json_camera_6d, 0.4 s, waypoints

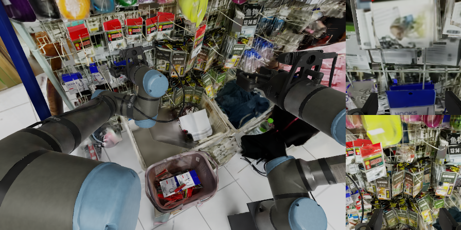R 227 -129 528, -24 -52 82, 97 -14 19, 75. L -210 -219 771, -52 -43 74, 85 -37 38, 85. Camera 1229, 9 -54 -84
{"right": {"position": [0.227, -0.129, 0.528], "rotation": [-0.019, -0.844, -0.537, 0.972, -0.142, 0.189], "gripper": 0.075}, "left": {"position": [-0.210, -0.219, 0.771], "rotation": [-0.109, -0.821, -0.560, 0.847, -0.371, 0.380], "gripper": 0.085}}

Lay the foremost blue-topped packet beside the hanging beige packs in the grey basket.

{"right": {"position": [0.227, -0.129, 0.528], "rotation": [-0.019, -0.844, -0.536, 0.972, -0.142, 0.188], "gripper": 0.075}, "left": {"position": [-0.220, -0.233, 0.779], "rotation": [-0.107, -0.821, -0.561, 0.848, -0.370, 0.379], "gripper": 0.053}}
